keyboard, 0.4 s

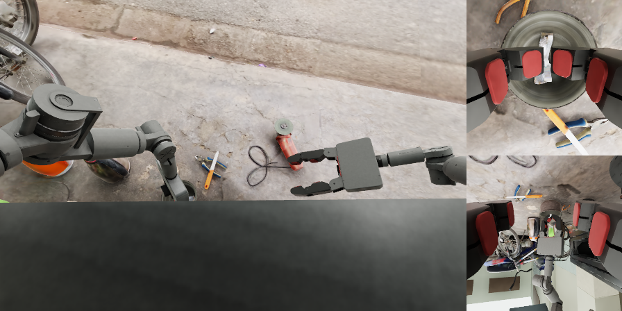R 246 844 291, -85 53 0, -1 -1 -100, 106. L -253 1016 232, -14 99 -8, -49 0 87, 2. Base. Camera 1097, 0 91 41, 100 0 0

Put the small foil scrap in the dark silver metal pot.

L> a5 f9 w1 x2
